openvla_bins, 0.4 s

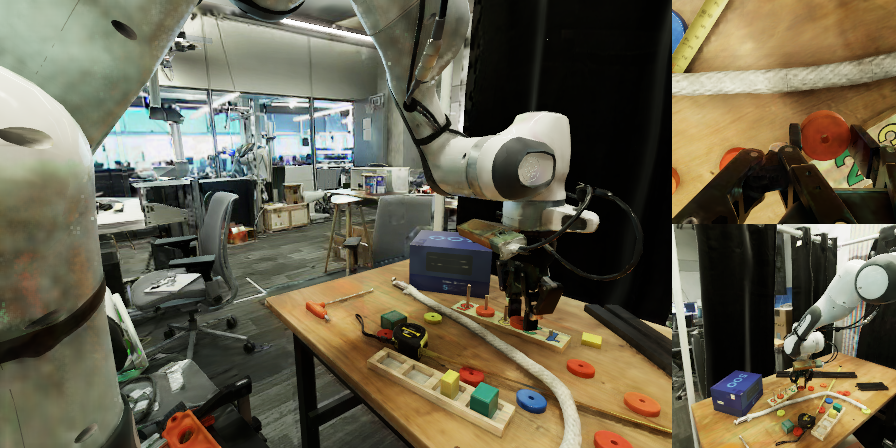R 329 168 586, 2 98 21, -11 -21 97, 36. Camera 355, -3 -98 -21

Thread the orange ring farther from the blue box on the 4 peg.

123 106 165 130 181 138 0
